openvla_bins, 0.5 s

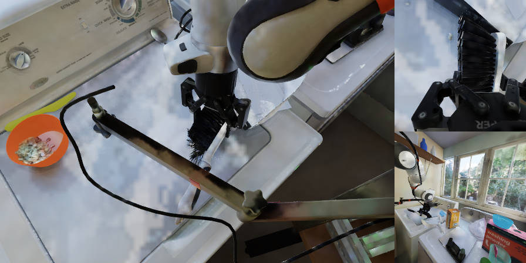R 34 -10 556, 0 66 75, 86 38 -34, 72. Camera 533, 0 -46 -89

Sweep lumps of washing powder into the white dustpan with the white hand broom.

128 128 128 128 128 128 96
